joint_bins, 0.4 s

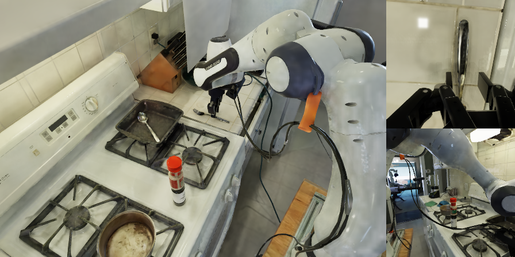R joints -26 34 -4 -100 2 134 -43, 576 -323 39, -2 0 -100, -24 97 1, 39. Camera 151 396 783, 43 -56 -71, -79 -61 0

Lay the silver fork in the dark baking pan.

128 131 128 127 128 132 128 114
